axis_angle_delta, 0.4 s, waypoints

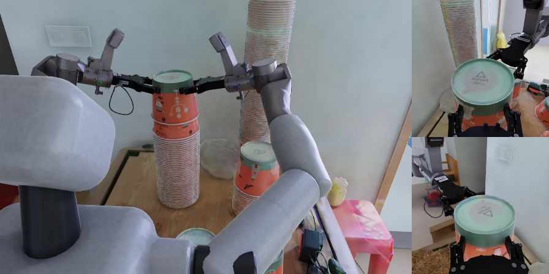R 626 -123 466, 37 88 -29, 92 -39 0, 70. L 627 -17 464, 37 -88 -29, -92 -39 0, 70. Camera -281 -222 810, 86 4 -50, 5 -100 1

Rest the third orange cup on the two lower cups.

right position: -0.5 0.0 7.5; rotation: 0.26 -0.63 0.73 0.7
left position: -0.7 -0.6 7.7; rotation: -0.45 -0.31 -0.84 0.8
